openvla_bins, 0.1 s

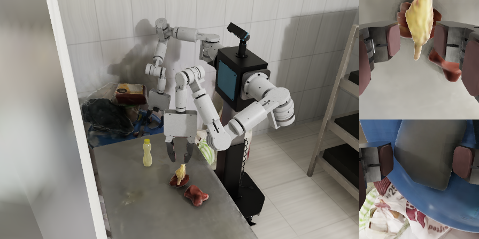R -181 35 2391, -16 79 59, -89 -38 25, 71. L 2 202 1603, -2 84 54, 100 6 -6, 53. Camera 1232, 0 -83 -56

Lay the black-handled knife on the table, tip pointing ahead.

128 128 127 128 126 126 180 128 128 128 128 128 128 131
